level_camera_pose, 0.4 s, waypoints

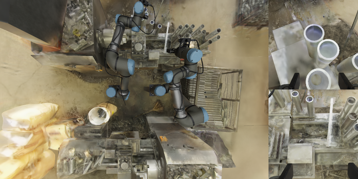R 357 793 323, -2 87 49, 100 1 2, 87. L 102 981 744, 20 87 46, 92 0 -40, 66. Camera 2137, 1 100 -4, 100 -1 0
R589698331498587549600501502087 L526745436520587546592500460066

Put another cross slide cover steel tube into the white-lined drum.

L525757436519587546592500461066
